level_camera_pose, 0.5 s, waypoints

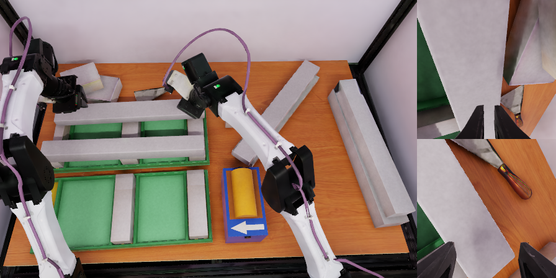R -43 741 526, -33 81 49, 48 -31 82, 52. L -359 747 510, 21 93 28, -6 -28 96, 8. Camera 870, 2 88 47, 100 -2 0
R489685381467581549548469582052 L410687378521593528494472596008

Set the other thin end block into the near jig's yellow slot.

R503678381479580556582482555060 L422673363524588540528454584007
